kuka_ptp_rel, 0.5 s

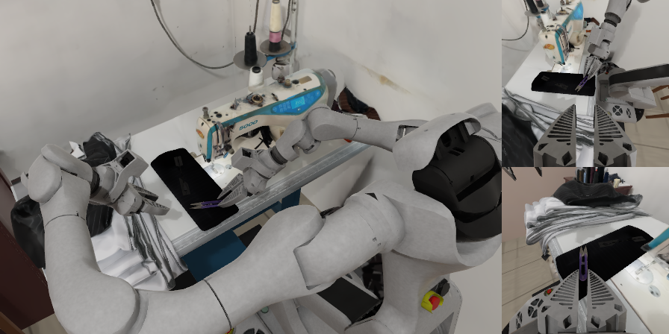R joints -37 -32 -50 -115 46 -65 3, 493 109 30, 33 59 -74, 87 -50 -1, 17. L joints 18 88 52 -100 -34 14 -78, 473 308 183, 11 -54 -83, -99 -12 -5, 43. Camera -185 477 1000, 56 -39 -73, -58 -81 -1

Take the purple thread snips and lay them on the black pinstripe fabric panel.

R: PTP_REL {A1 1.30, A2 -0.94, A3 -1.71, A4 0.26, A5 2.37, A6 1.31, A7 -1.69}
R: GRIP(0.0)
L: PTP_REL {A1 0.49, A2 0.00, A3 -0.51, A4 0.94, A5 0.12, A6 -0.81, A7 -0.56}
L: GRIP(43.9)
